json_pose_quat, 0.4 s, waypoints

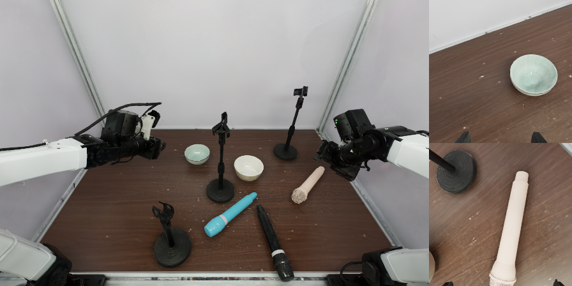R 302 -367 171, 54 -6 -84, -52 -81 -28, 76. L 375 203 202, 78 -32 -54, -42 -90 -7, 49. Camera -172 6 645, 78 0 -63, 0 -100 0
{"right": {"position": [0.302, -0.367, 0.171], "rotation": [0.060, -0.909, 0.306, -0.277], "gripper": 0.076}, "left": {"position": [0.375, 0.203, 0.202], "rotation": [0.076, 0.852, -0.206, 0.475], "gripper": 0.049}}

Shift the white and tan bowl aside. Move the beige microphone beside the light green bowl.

{"right": {"position": [0.307, -0.364, 0.161], "rotation": [0.051, -0.918, 0.332, -0.212], "gripper": 0.067}, "left": {"position": [0.404, 0.143, 0.205], "rotation": [0.134, 0.840, -0.239, 0.469], "gripper": 0.048}}
